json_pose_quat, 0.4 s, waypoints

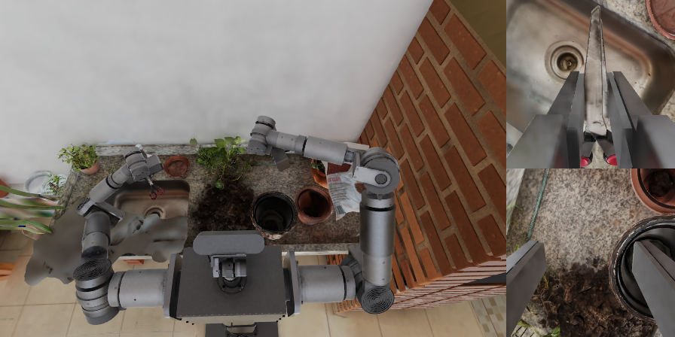R 459 -171 559, 22 -24 -94, -93 -35 -13, 43. L 495 399 378, 25 16 -96, 51 -86 -1, 10. Camera -145 -36 1433, 54 -3 -84, -3 -100 2
{"right": {"position": [0.459, -0.171, 0.559], "rotation": [0.036, 0.805, -0.570, 0.163], "gripper": 0.043}, "left": {"position": [0.495, 0.399, 0.378], "rotation": [0.043, -0.954, -0.259, -0.142], "gripper": 0.010}}

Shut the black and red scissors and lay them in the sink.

{"right": {"position": [0.459, -0.168, 0.556], "rotation": [0.038, 0.807, -0.567, 0.158], "gripper": 0.042}, "left": {"position": [0.498, 0.391, 0.358], "rotation": [0.042, -0.955, -0.259, -0.140], "gripper": 0.000}}
